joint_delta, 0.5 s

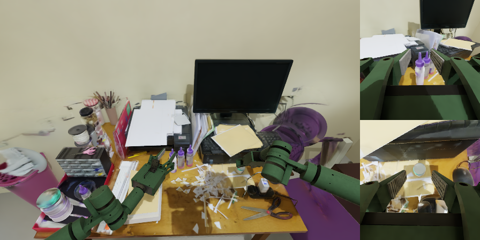R joints 145 -68 19 85 34 -77 -119, 629 -323 90, 45 -1 -89, -3 -100 0, 59. L joints -93 -88 146 -100 -127 -40 122, 626 53 189, 90 -38 -20, -39 -92 0, 46. Torso joints 221. Base. Camera 110 0 802, 78 0 -63, 0 -100 0

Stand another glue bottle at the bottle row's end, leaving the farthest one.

done
